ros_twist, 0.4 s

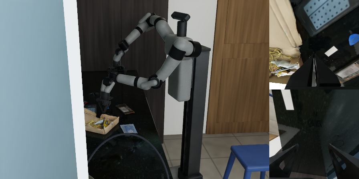R 292 -381 128, -3 0 -100, 100 0 -3, 90. L 488 -48 29, 11 -1 -99, -75 -66 -7, 3. Camera 935 1691 827, -33 -88 -34, -94 35 0

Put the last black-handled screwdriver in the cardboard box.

right_twist: {linear: {x: 0.000, y: 0.000, z: 0.000}, angular: {x: 0.00, y: 0.00, z: 0.00}}
right_gripper: {position: 0.089}
left_twist: {linear: {x: 0.039, y: 0.086, z: 0.063}, angular: {x: 0.07, y: 0.08, z: -0.80}}
left_gripper: {position: 0.000}
